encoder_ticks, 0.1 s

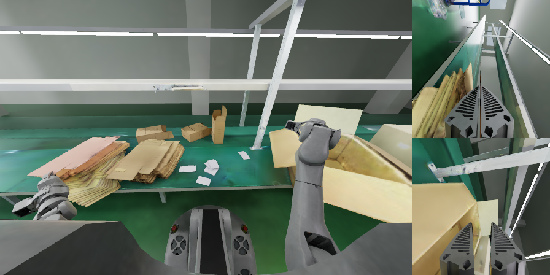R joints -77 4 15 -129 -110 -15 62, 341 -523 333, 75 -60 -28, 20 -19 96, 54. L joints 99 16 -34 -88 -117 -17 -3, 184 809 140, 63 78 -5, -3 9 100, 3. Base. Head 0 30. Camera -236 26 609, 86 0 -51, 0 -100 0
1166,2094,2215,580,791,1879,2751,54,3173,2230,1657,1044,712,1850,2008,3,0,0,2048,2048,2393

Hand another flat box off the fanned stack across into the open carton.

1131,2086,2214,547,852,1913,2729,55,3198,2220,1662,988,713,1850,2027,0,0,0,2048,2048,2392
